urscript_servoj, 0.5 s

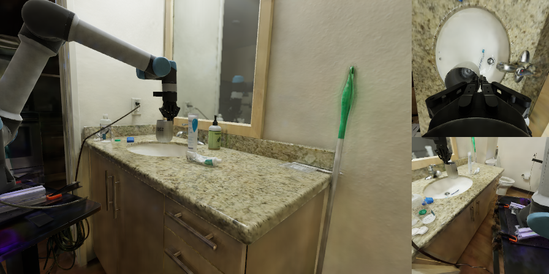R joints -214 -65 81 -109 -89 -109, 631 -258 136, 5 -1 -100, 96 -26 5, 6. Camera -273 -846 222, 91 39 -15, 40 -92 4
servoj([-3.7350, -1.1374, 1.4216, -1.9059, -1.5506, -1.8998])
rq_move(237)

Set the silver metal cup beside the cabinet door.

servoj([-4.0610, -1.4138, 1.8244, -2.0336, -1.5356, -2.1113])
rq_move(255)
